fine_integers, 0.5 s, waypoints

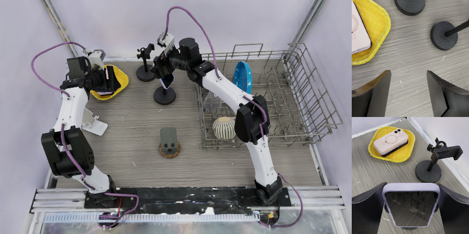R 507 112 244, 51 82 -26, 85 -52 6, 75. L 433 308 199, 72 -33 -60, -24 -94 23, 56. Camera -173 32 968, 50 1 -87, -1 -100 -1
50684,11218,24426,-18321,-10844,-14513,7509,43285,30781,19898,25561,-1760,11892,5563

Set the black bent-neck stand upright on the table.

37685,11344,36426,-14494,-12800,-13972,3421,31218,23897,26898,20376,-5186,14336,4140
